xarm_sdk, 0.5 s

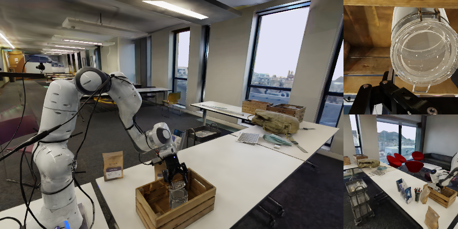R 502 -179 139, 0 -58 -82, 100 1 0, 85. Camera 14 -739 717, 58 77 -26, 80 -59 3
arm.set_servo_cartesian([502.3, -179.3, 139.4, -179.7, 35.3, 91.0])
arm.set_gripper_position(825)

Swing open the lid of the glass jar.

arm.set_servo_cartesian([501.3, -189.0, 156.6, -179.5, 34.9, 92.2])
arm.set_gripper_position(850)
